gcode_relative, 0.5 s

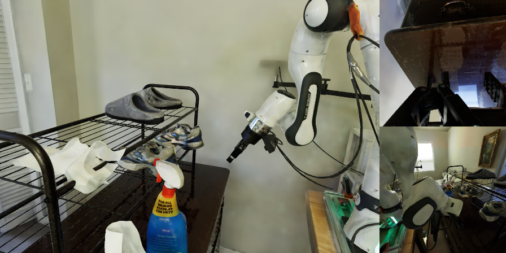R 445 -241 136, 53 -5 -85, 8 100 -1, 50. Camera 294 678 529, 34 -90 -27, -93 -37 4

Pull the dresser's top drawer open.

G91 G1 X-24.8 Y-5.8 Z-126.0 A0.4 B3.8 C5.3 S85.1
